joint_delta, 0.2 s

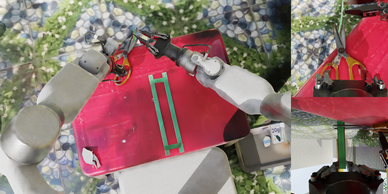R joints -16 75 -64 35 -110 -37 14, 668 34 92, 70 70 -14, -71 70 0, 17. L joints -17 -70 105 -57 -95 22 11, 595 122 12, 23 -25 -94, -74 -67 0, 65. Camera 259 97 1178, 17 -4 -99, -23 -97 0

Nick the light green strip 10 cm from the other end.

R488505531491474508507483 L496508502491502498500481
